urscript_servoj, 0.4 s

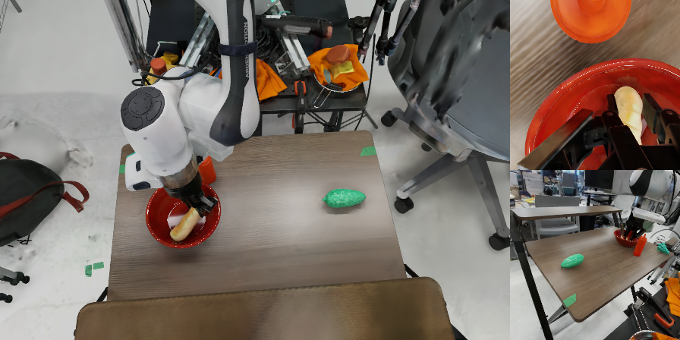R joints -6 40 -5 -111 22 153 6, 612 -107 28, 8 11 -99, 57 81 13, 30. Camera 915 12 816, -45 1 -89, 1 100 1
servoj([-0.1011, 0.6985, -0.0882, -1.9415, 0.3853, 2.6676, 0.1037])
rq_move(167)

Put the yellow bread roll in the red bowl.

servoj([-0.0970, 0.6947, -0.0900, -1.9420, 0.3851, 2.6646, 0.1069])
rq_move(149)
